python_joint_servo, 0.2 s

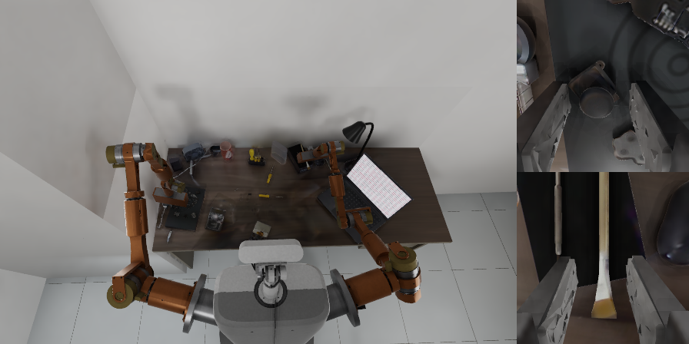R joints 160 -87 -79 -66 3 95 -3, 680 -262 125, 37 6 -93, 17 -98 1, 22. L joints -47 70 95 -111 -153 8 -12, 463 462 56, -1 12 -99, -18 -98 -12, 26. Camera -98 27 1446, 47 -1 -88, -4 -100 -1
right.servo_j([2.792, -1.516, -1.377, -1.156, 0.046, 1.660, -0.050])
right.gripper.move(0.022)
left.servo_j([-0.815, 1.215, 1.667, -1.933, -2.670, 0.145, -0.203])
left.gripper.move(0.026)

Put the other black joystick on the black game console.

right.servo_j([2.785, -1.517, -1.377, -1.151, 0.044, 1.654, -0.044])
left.gripper.move(0.031)
